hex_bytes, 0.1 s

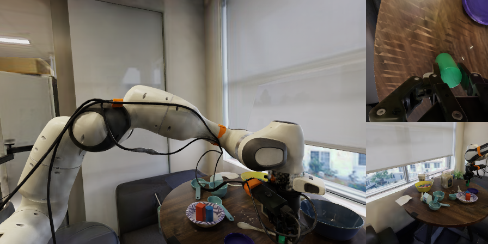R 278 391 484, 0 100 0, -21 0 98, 30. Camera 439, 0 7 100, 100 3 0

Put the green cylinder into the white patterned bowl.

82D85E7037FF802758FED
